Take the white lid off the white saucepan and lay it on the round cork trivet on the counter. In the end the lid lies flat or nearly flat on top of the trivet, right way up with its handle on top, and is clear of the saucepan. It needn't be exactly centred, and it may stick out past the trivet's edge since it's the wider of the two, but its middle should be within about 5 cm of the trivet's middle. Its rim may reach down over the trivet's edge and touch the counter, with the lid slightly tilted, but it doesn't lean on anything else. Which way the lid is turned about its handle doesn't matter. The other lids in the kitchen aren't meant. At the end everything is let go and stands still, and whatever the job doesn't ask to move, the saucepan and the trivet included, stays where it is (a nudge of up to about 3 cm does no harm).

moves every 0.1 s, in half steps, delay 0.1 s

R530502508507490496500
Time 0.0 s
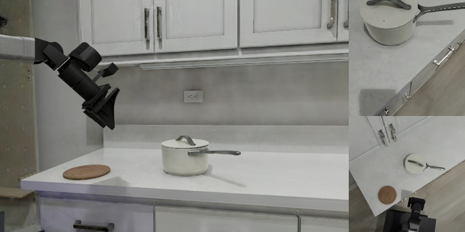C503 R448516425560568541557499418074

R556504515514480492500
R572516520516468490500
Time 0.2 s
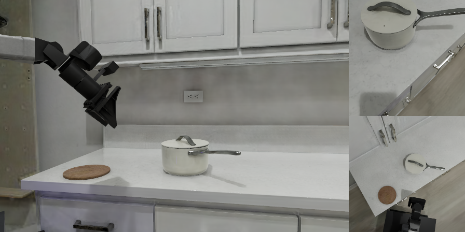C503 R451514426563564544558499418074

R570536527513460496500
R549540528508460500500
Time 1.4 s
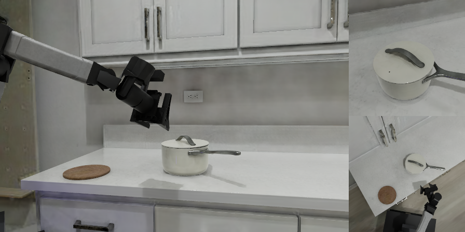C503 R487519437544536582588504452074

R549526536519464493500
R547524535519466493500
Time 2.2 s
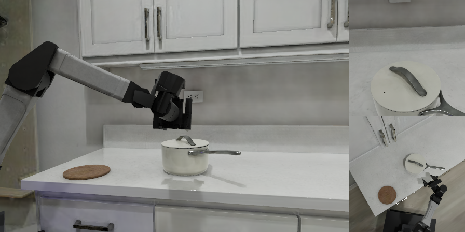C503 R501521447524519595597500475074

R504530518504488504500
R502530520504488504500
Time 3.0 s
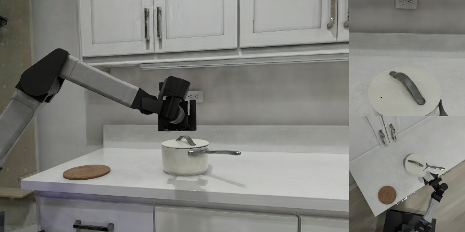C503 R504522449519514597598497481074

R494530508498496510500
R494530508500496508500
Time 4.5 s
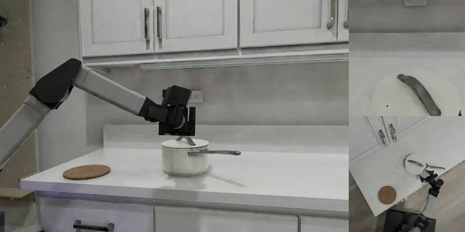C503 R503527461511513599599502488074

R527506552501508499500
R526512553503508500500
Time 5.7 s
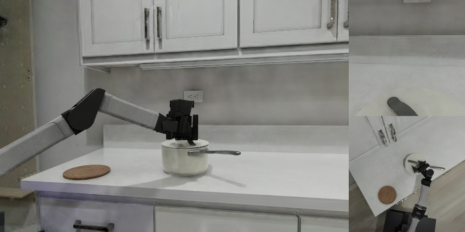C503 R508535488510509599599502490074

R517510517500508500500
R515512516500508500500
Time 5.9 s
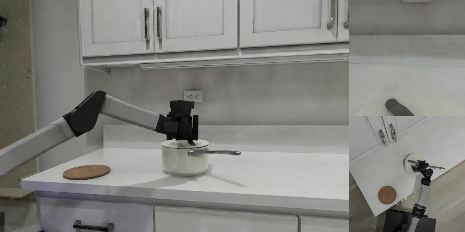C503 R508535490510509599599501490074

R515516516499506501500
R515516516499506501500
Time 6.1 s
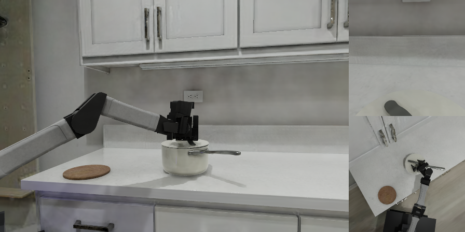C503 R509535491510509599599501490074

R514514512497506500500
R513512507497506500500
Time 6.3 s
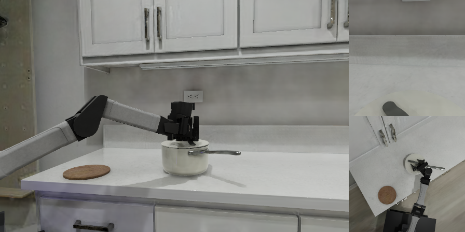C503 R509536492510509599599501490074

R510510504499506499500
R510510504499506499500
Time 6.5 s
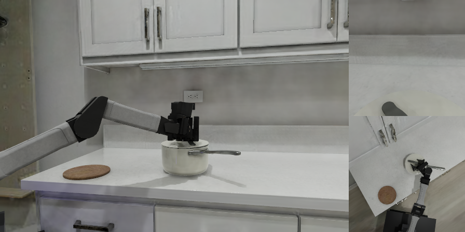C503 R509536493510509599599502489074

R510510502500506500500
R510510502
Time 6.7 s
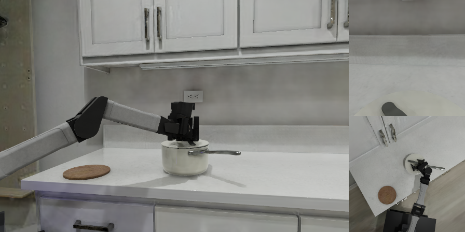C503 R509536493511509599599502489074

R508510500
R506508500
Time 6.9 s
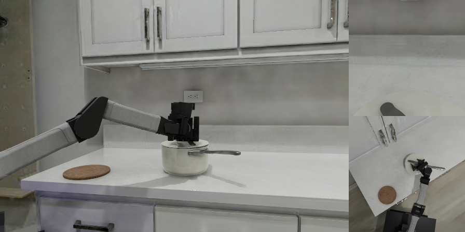C503 R510537493512509599599501488074

R504506499
hold
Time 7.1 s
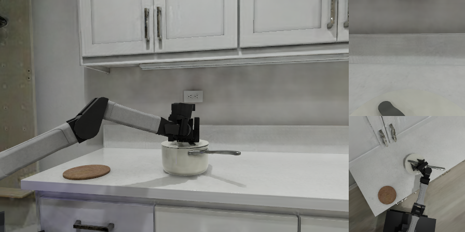C503 R510537493513510599599501487074

hold
hold
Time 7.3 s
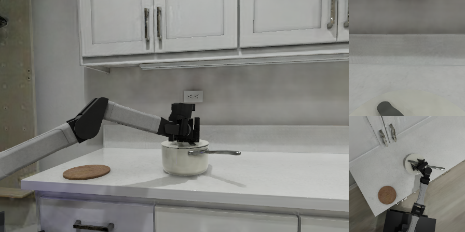C503 R510537493513509599599501487074

hold
R499502499499500501486
R499504499499500501486
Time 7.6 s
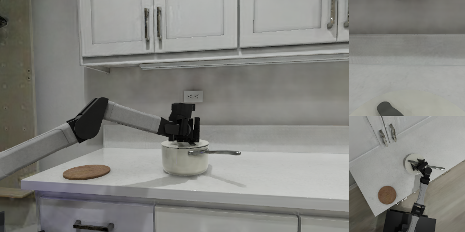C503 R511537493514509599599501486069

R496502498499498501488
R492504500499496501495
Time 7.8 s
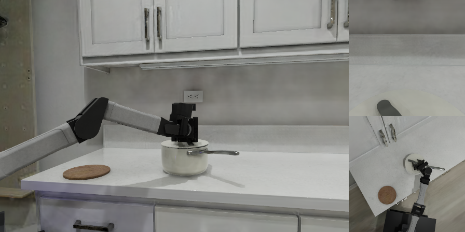C503 R512537493515509598599500485056

R493502498499496501487
R492504497500496503493
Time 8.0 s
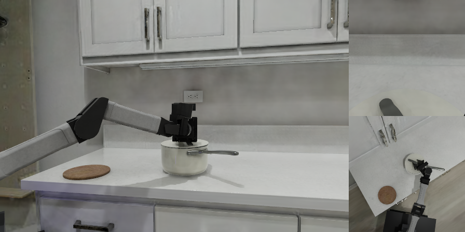C503 R512537493515509598599500485048

R492502497500496503486
R493502498500498503491
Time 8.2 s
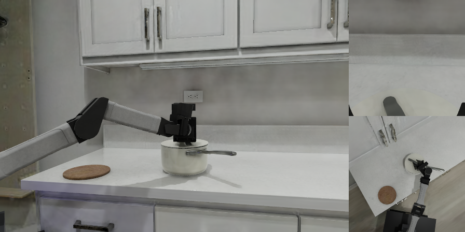C503 R511537493514509599599500486040

R494502497500500503485
R497502497498502504494
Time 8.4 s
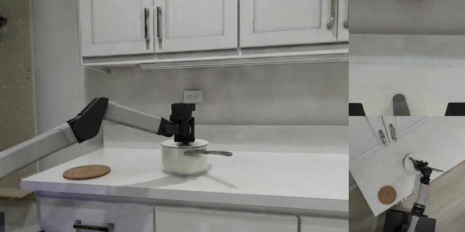C503 R511538493513509599599500487028

R499494496500502500487
R500494494499502501490
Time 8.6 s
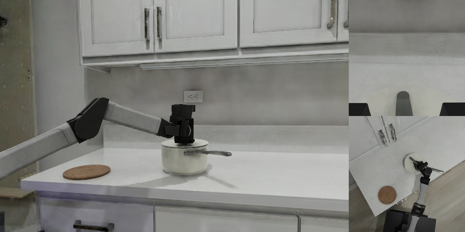C503 R510538493513509599599501487023

R500494494499502501479
R503494494499502501481
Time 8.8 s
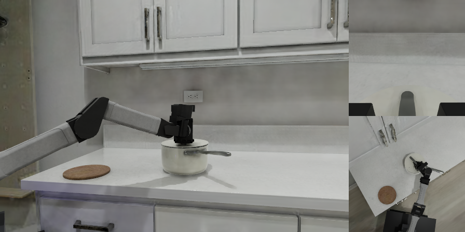C503 R510538493512509599599501488020

R503494494500502500482
R504494496500502500482
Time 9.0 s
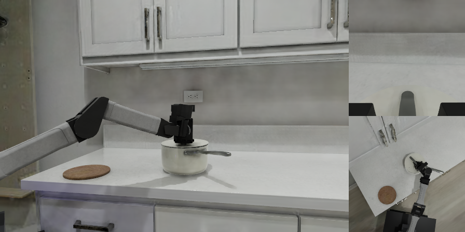C503 R510538493512510599599501488019

R504494496
R503480497501502499490
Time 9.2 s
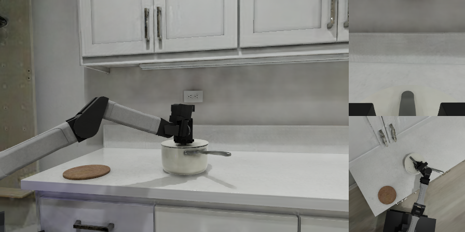C503 R510538493512510599599501488019

R502466496503502497490
R502442496504502493490
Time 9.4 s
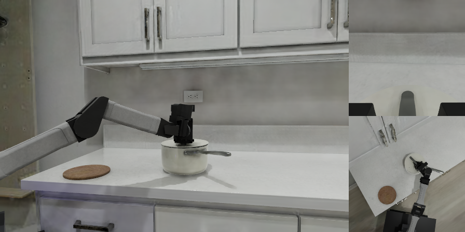C503 R510538493512510599599501488019

R500420494507502490490
R497398494510500485490
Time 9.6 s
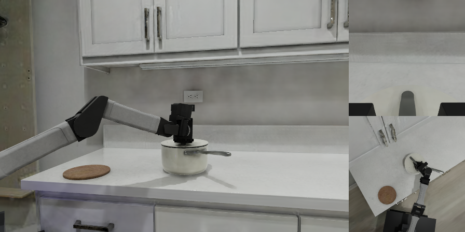C503 R509538492512511599599502487019

R497376494513500479490
R499378496513500479490
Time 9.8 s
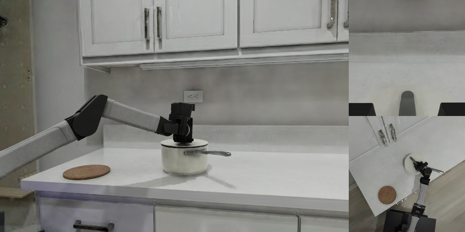C503 R509538492513511598599503486019

R499382496513500476490
R499384496513498476490
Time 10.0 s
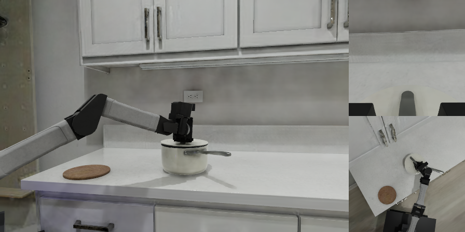C503 R509537492514512598599504485019

R499386499513496476490
R499388499515496475490
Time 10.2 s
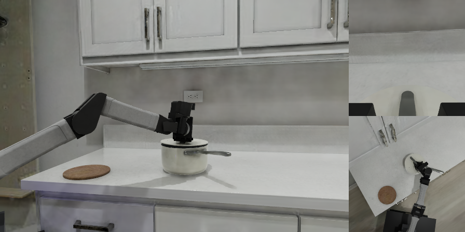C503 R509537492515512598599505485019

R500386500513496473490
R497392500512496475490
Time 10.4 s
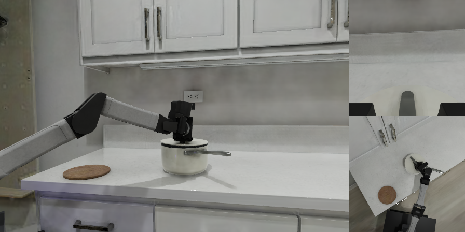C503 R509536492515512598599504485019

R497408500512496478490
R499434501509496483490
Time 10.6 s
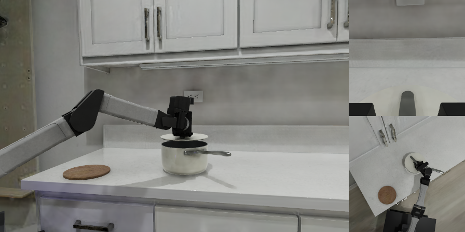C503 R509529492515509598599500485019

R500470503504498490490
hold
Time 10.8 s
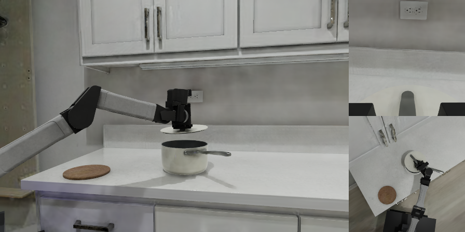C503 R509522492514504599599495486019

R504518502
R506520500
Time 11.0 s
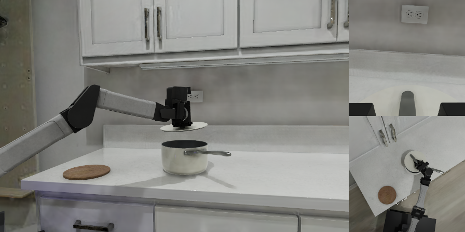C503 R509520492514504599599494486019

R504520502
R504520502
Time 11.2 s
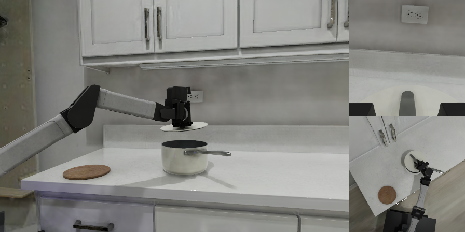C503 R509520492514504599599494486019

R503520500
R503518500
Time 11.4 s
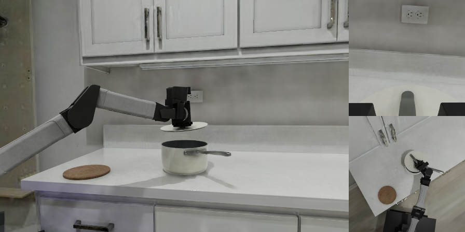C503 R509520492514504599599493486019

R503518500
R503518500
R503518500
R503518500
R503518500
R503518500
R501518501
R501518501
R472516499498498504490
R442512497497496506490
R435504496496496507490
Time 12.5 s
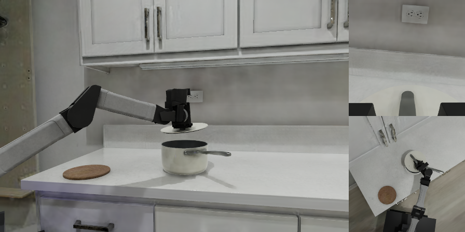C503 R508525491514504599599494486019

R419454500501494499490
R408406505507494487490
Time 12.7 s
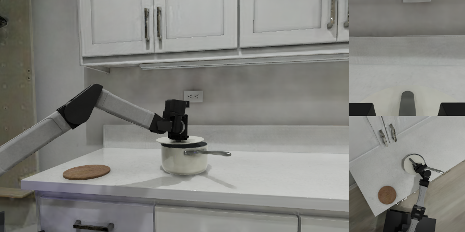C503 R503536490513510599599502487019

R395386503509492486490
R418390504509492486490
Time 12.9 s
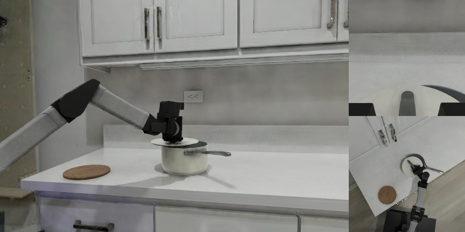C503 R497535490512510599599502488019

R418416501507494490490
R414444497504494493490
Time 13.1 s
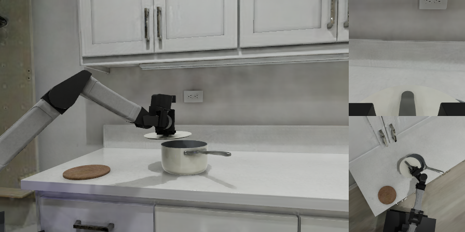C503 R491528491510508599600498490019

R403464494501494499490
R419462500501494499490
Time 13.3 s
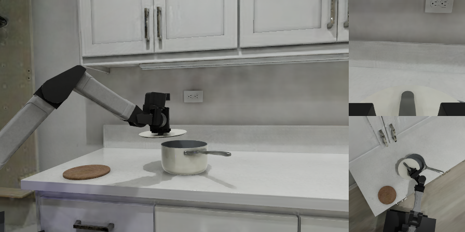C503 R485528490509508599600499491019

R418454501503494494490
R415448498504496493490
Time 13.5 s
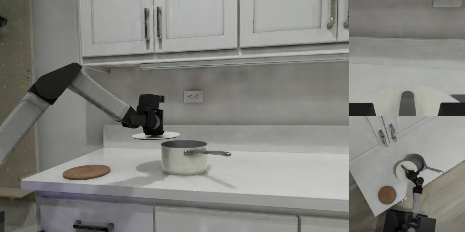C503 R478530490507510599600501493019

R405448494504496493490
R422450497506496494490
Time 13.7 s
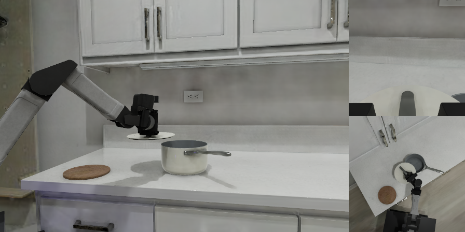C503 R472529489506510599600501494019

R421458498506494494490
R418468495504496496490
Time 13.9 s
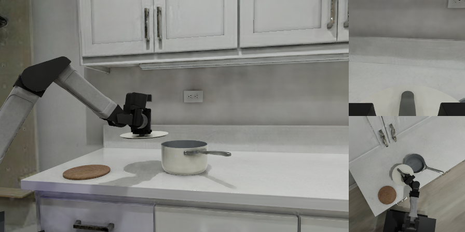C503 R466528490504510599600500496019

R407476492501496499490
R422470497504496499490
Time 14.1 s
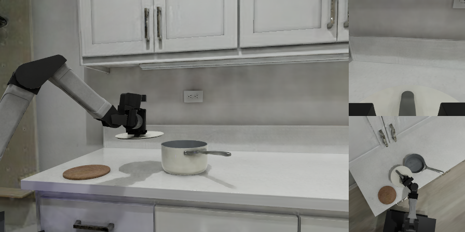C503 R460529489503510599600500497019

R422470497506494497490
R421474495506496497490
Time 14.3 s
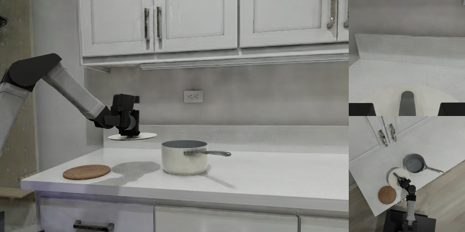C503 R454530489501510599600500499019

R410484492503496500490
R424482496
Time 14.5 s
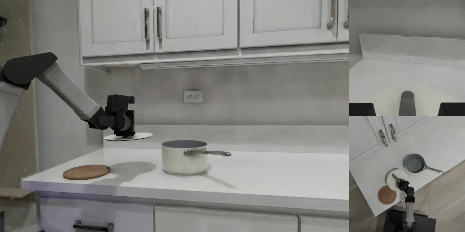C503 R448530489500510599600499500019

R424488496503496500490
R425490494504496502490
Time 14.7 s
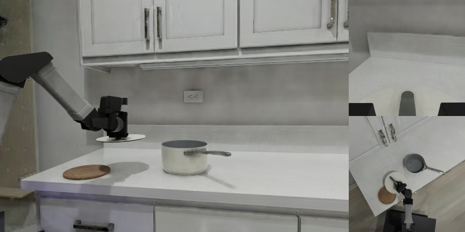C503 R442532489498511599600499502019

R415498492
R431494494
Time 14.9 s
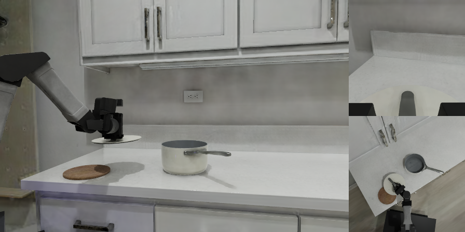C503 R437533488497511599600499503019

R431502494501496504490
R432508493
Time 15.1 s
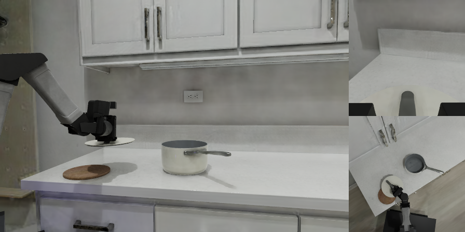C503 R430536488495511599600500505019

R424516493503498503490
R435510493
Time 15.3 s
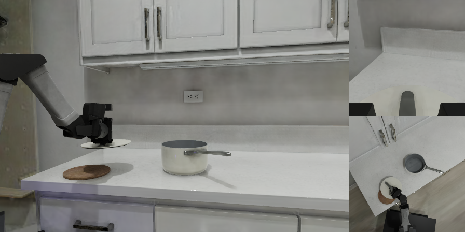C503 R426538488495511599600499505019

R442520494
R448526495504500502490
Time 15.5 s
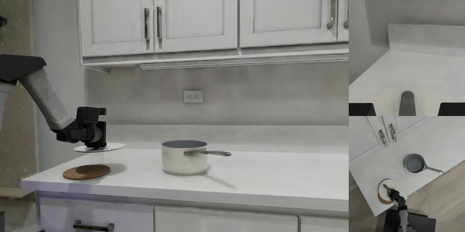C503 R420541487492512599600500508019

R442544494
R452550493496500507490
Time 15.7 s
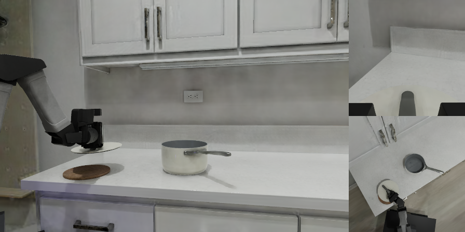C503 R416541487493508599600497508019

R461570491490500510490
R473566492494504508490
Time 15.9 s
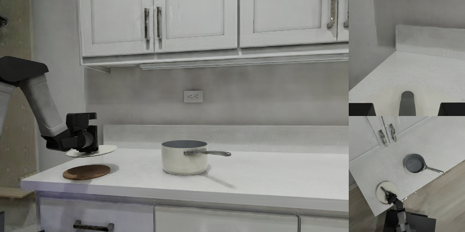C503 R412545487491509599600497509019

R476560495496504507490
R478554494493502507490
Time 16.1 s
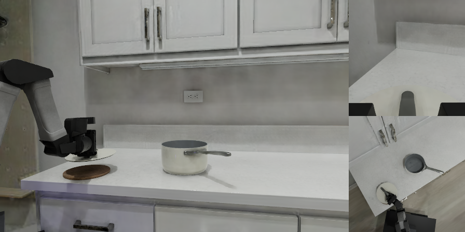C503 R411550487492508599600497509019

R480546494493502507490
R486536494497502506490
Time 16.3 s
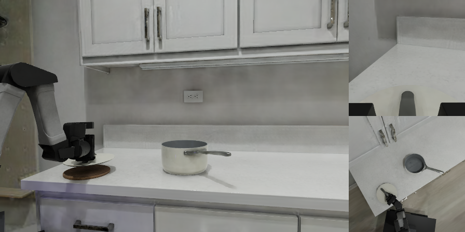C503 R409554487492510599600498508019

R487532495
R486534494496500507490
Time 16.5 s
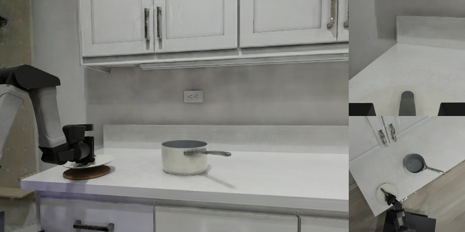C503 R409556487492509599600498508019

R486530494496500507490
R486526494496500507490
